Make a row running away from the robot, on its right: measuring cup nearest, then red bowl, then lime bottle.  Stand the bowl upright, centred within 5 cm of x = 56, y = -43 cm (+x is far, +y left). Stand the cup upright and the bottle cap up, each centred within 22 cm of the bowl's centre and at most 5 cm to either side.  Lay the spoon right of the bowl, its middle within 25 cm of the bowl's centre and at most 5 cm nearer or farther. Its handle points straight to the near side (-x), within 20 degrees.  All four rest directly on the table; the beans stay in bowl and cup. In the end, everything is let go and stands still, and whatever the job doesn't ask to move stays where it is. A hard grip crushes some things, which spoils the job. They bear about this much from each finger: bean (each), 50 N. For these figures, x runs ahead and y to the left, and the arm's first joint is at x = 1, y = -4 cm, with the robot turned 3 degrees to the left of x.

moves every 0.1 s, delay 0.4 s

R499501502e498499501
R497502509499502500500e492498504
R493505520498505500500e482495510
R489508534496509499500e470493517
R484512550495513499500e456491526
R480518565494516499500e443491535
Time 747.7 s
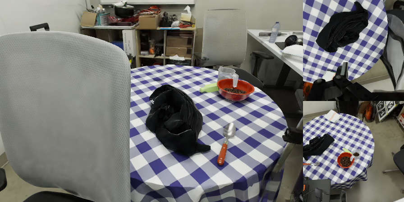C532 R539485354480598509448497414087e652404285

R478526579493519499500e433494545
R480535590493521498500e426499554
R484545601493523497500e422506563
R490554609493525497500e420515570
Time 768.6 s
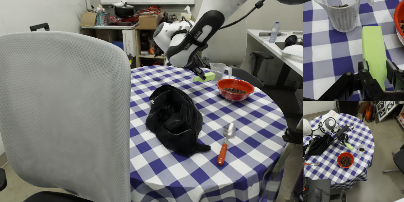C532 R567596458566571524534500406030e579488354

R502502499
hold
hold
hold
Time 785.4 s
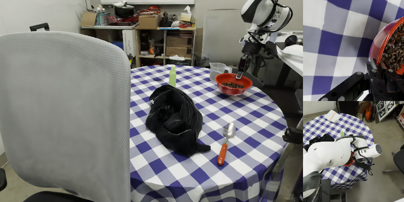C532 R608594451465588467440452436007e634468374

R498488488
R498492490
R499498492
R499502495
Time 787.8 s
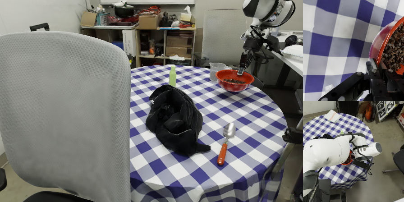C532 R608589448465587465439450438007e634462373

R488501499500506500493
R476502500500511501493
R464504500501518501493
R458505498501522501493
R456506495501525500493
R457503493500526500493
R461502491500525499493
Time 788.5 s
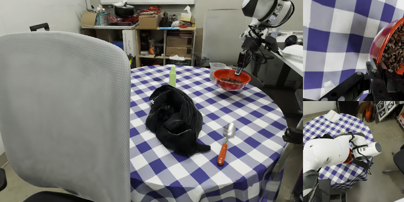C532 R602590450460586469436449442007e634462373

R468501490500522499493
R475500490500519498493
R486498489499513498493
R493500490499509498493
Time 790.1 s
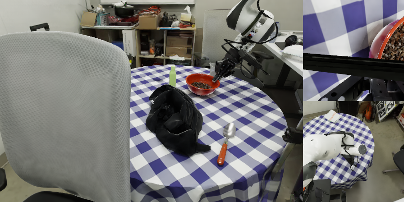C532 R580600451449586491419449473007e628462373

R499501497500501499529
R499501497499501499529
R500501496499500499528
R502501497499500499519
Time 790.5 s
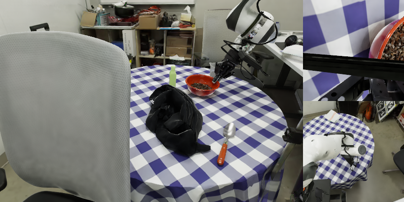C532 R580601451449586492418449474007e627463373

R503501497500500499511
R504501497
R504501498
R503500498
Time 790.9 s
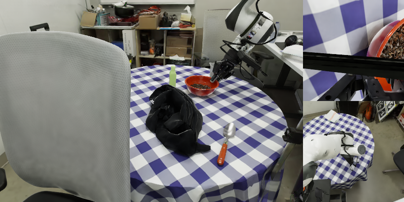C532 R578601451449586492418449474035e627463373

R502499499
R501498500
R500498500
R500498500
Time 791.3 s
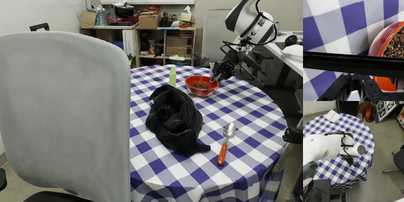C532 R579602450449586492418449474036e627463373

R500498500
hold
hold
hold
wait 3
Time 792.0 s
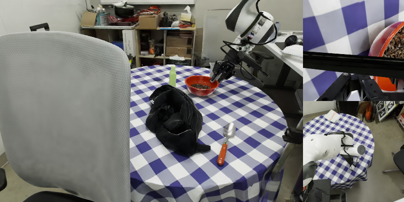C532 R579601450449586492418449474036e627462373

R504491500
R508482501
R513469503500500499500
R517459504500499499500
R515456511502496492500
R512457516504494485500
R505466522505492479506
R497474525506491476506
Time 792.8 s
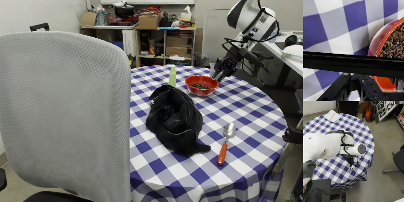C532 R582595452451587494417451473036e626458371

R494484530506491475500
R495491534506491475500
R498499528503494482500
R501505528502495484500
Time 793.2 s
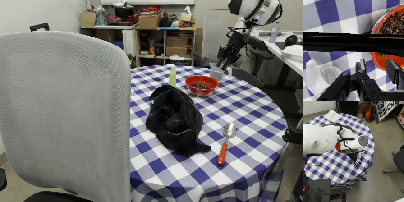C532 R586583459466594498412468465042e621451368

R504511528501496485500
R505514529501496486500
R502514527501496487500
R500514521500497490500
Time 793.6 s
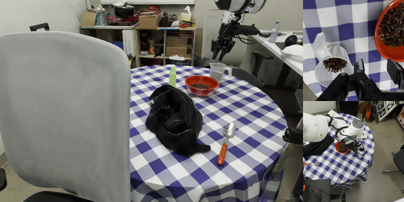C532 R583577466486599502411489456042e611451365

R500516518500498491500
R501517515500498492500
R502518514500499491500
R502519514499499491500
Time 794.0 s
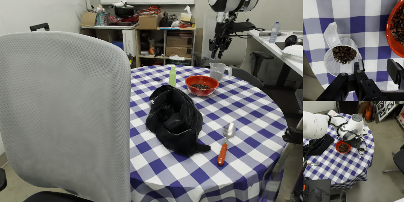C532 R584577472497600504412499452042e607455366

R502519513499499491500
R501518512499499493500
R502516510500499494500
R502514507499500496500
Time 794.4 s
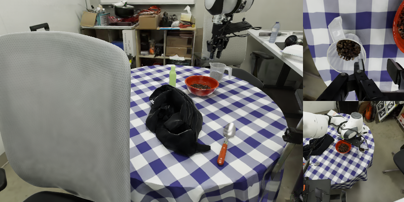C532 R584578475503600505413505451042e605460367

R503512506499500496500
R503511505499500497500
R503510504499501497500
R501509505
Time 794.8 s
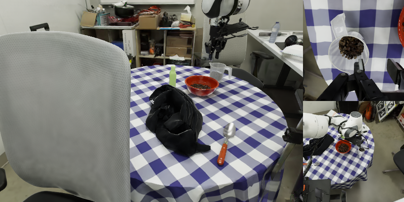C532 R584580477506600506414508449042e603464367

R499504507
R498498508
R498495506
R498494504
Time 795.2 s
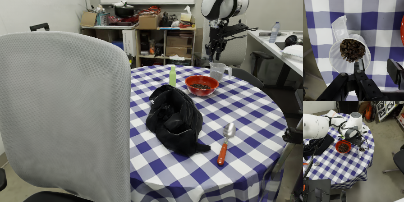C532 R585584476509599504414510450042e603466368

R499496501
R499498499
R499500497
R499501497
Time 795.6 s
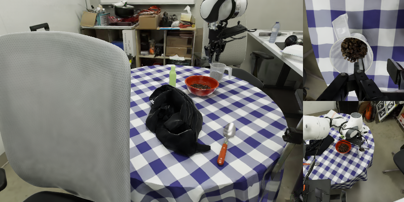C532 R585583478509599505414511450042e603468368

R499501497
R499501497
R499501497
R500500497
R501500498
R501500498
hold
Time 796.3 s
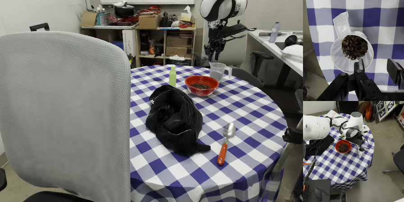C532 R585583478509599506414511450042e604468369

hold
hold
R500498500
R500498500
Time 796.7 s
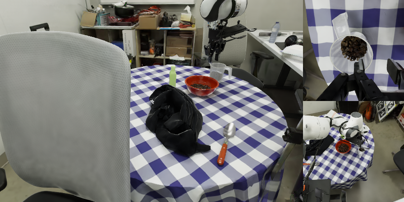C532 R585583478509599505414510450042e604469369

R500508500
R501519500
R501527501
R502533504
R502532507
R500528510
R498519512
R497511513
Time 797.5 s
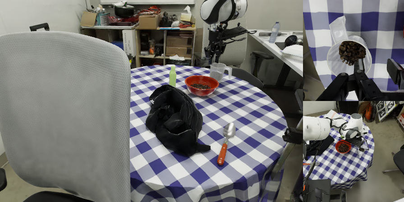C532 R586589476509600503414509450042e604471369

R496507513502499500460
R496505512502499500460
R497506511502499500461
R497507509502499500470
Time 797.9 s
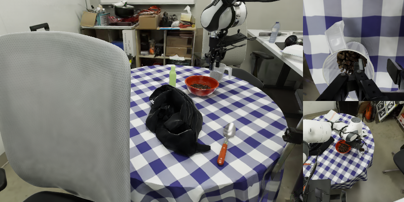C532 R586593475509600503414510450042e604473370

R498506508502499500479
R497502508502499500488
R497499506
R497500504
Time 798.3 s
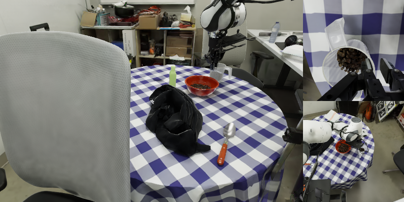C532 R586594476509600504414510450012e604475370

R498500502
hold
hold
hold
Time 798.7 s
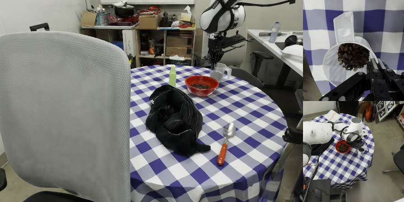C532 R586595478509599505414511450003e604477370

hold
R501487496
R502474493
R502462490
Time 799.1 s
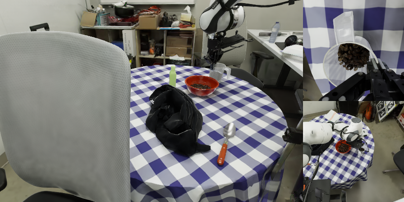C532 R585594479509599505414511449003e604476370

R503451486
R503457485
R504468484
R505480484
R506488485
R506491487
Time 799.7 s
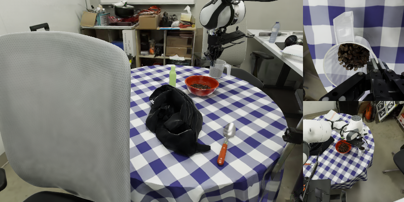C532 R585587479509599507414511450003e604473369

R505492488
R505496489
R506501489
R506506491
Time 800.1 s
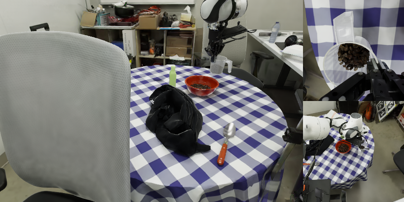C532 R584582478509599507414511450003e603467368

R504507495
R502506498
R500503501
R498501503
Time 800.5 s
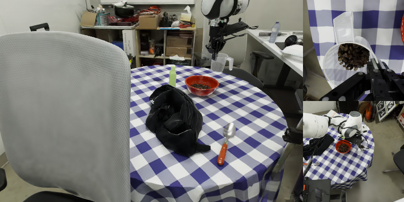C532 R585580476509599506414511449003e603464367

R498500503
R498500503
R498500503
R499500503
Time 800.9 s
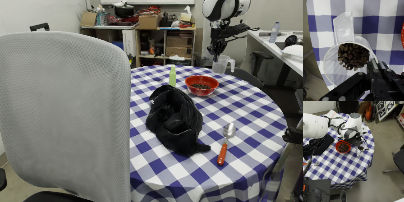C532 R586582475509599505414511449003e603463367

R499500503
R499500503
R499501502
R500502502
R500502501
R500503501
R502504488499504500497
R503505475499507500497
R505505460499511500497
R506502449500514500497
R506497443500515500497
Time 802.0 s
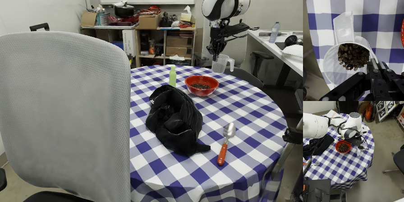C532 R586582475509599506414511449003e603463367

R507493438500516501497
R508491435499518501497
R509491433499519501497
R508491446499514500497
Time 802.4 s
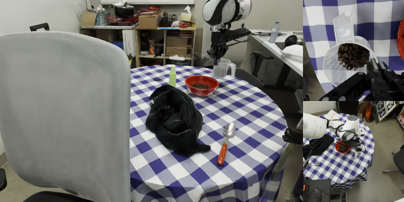C532 R586586466510599504409511460003e600458364

R508492446500514500497
R508493444500515501497
R508494439500517501497
R507493450500513501497
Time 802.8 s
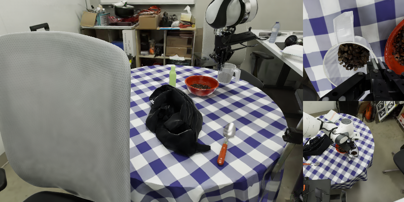C532 R587587454511599502405511472003e598451360

R506495450500512501497
R506496452500512501497
R506498453500512501497
R505497459500509500497
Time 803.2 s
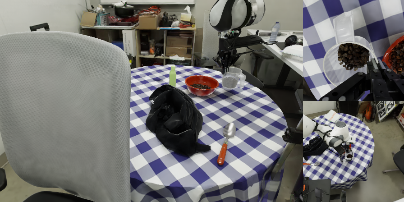C532 R589588442511599501402511484003e596445355

R504500466501507500497
R503502473501506500497
R503504477501505501497
R503504480500504501497
